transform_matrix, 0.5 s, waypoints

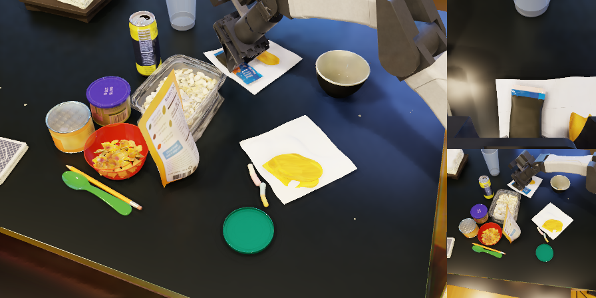R 536 -272 16, 52 -27 -81, -52 -85 -5, 39. Camera 316 539 712, 19 -62 -76, -95 -30 0
matrix: 0.674 -0.525 0.520 0.536 -0.454 -0.850 -0.269 -0.272 0.583 -0.055 -0.811 0.016; gripper: 0.039

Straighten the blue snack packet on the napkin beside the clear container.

matrix: 0.668 -0.521 0.532 0.537 -0.456 -0.851 -0.260 -0.269 0.588 -0.069 -0.806 0.019; gripper: 0.029
